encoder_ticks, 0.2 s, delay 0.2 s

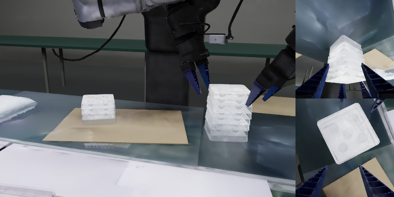R joints -68 -19 74 -117 -44 80 -54, 223 133 125, 15 44 -89, 95 -31 0, 75. L joints -50 70 -51 -80 108 85 23, 305 268 124, -29 -36 -89, 78 -63 1, 76. Camera 942 138 318, -92 -23 -31, -24 97 1
1279,1833,2886,717,1545,2953,1437,75,1484,2845,1465,1134,3282,3017,2307,76

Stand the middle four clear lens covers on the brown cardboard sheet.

1301,1870,2925,811,1579,2893,1408,69,1517,2811,1444,1129,3255,2965,2300,67
